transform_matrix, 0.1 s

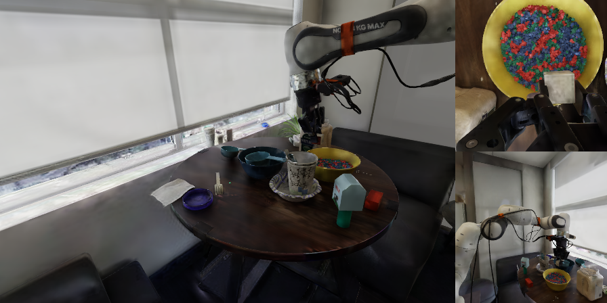R 621 -71 137, -23 -10 -97, -1 100 -10, 31. Camera 307 623 401, 68 -62 -39, -69 -72 -6
matrix: -0.973 -0.014 -0.230 0.621 0.009 0.995 -0.098 -0.071 0.230 -0.097 -0.968 0.137; gripper: 0.031

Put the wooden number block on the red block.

matrix: -0.975 -0.024 -0.220 0.517 -0.008 0.997 -0.073 -0.039 0.221 -0.069 -0.973 0.123; gripper: 0.000
